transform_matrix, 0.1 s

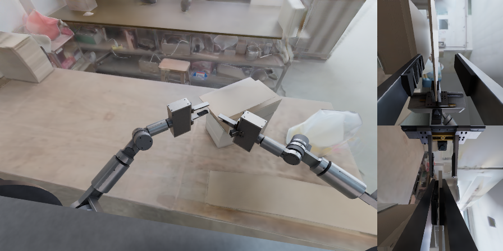R 577 -56 328, 52 85 0, 0 0 100, 2. L 613 17 337, 60 -80 0, 0 0 100, 41. Base. Head 8 52. Camera 61 9 900, 62 9 -78, 14 -99 0
right matrix: -0.854 0.003 0.521 0.577 0.521 -0.001 0.854 -0.056 0.003 1.000 0.000 0.328; gripper: 0.002
left matrix: 0.798 0.002 0.603 0.613 0.603 -0.002 -0.798 0.017 -0.001 1.000 -0.002 0.337; gripper: 0.041
base: 0.000 0.000 0.000
head: 0.146 0.900

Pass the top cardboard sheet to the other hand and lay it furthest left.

right matrix: -0.854 0.003 0.521 0.578 0.521 -0.001 0.854 -0.056 0.003 1.000 -0.001 0.328; gripper: 0.000
left matrix: 0.797 0.003 0.603 0.615 0.603 -0.002 -0.797 0.015 -0.001 1.000 -0.003 0.334
